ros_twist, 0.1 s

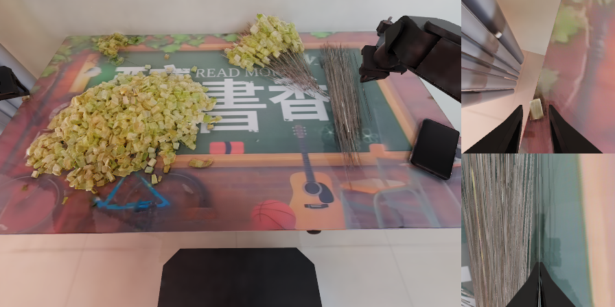R 703 -361 31, 31 -3 -95, -15 -99 -1, 1. L 664 626 26, 51 15 -85, 28 -96 0, 29. Base. Camera 220 25 441, 50 0 -87, -1 -100 -1

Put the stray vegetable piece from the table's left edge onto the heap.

right_twist: {linear: {x: -0.050, y: 0.098, z: 0.047}, angular: {x: 0.04, y: -0.08, z: -0.01}}
right_gripper: {position: 0.000}
left_twist: {linear: {x: 0.000, y: 0.000, z: 0.000}, angular: {x: 0.00, y: 0.00, z: 0.00}}
left_gripper: {position: 0.030}
cmd_vel: {linear: {x: 0.000, y: 0.000}, angular: {z: 0.00}}
